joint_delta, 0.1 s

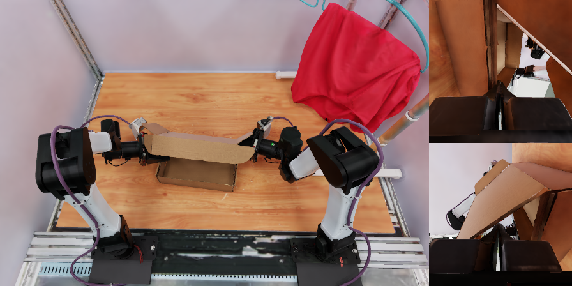R joints 22 113 33 75 -49 87, 298 -23 116, 33 94 -6, -5 -5 -100, 0. L joints 12 105 47 -22 71 -4, 287 200 69, 25 -91 -32, -3 -34 94, 0. Camera -117 12 855, 51 2 -86, 2 -100 -2

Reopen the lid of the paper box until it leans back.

R488476544427517493500 L501521502521500494500
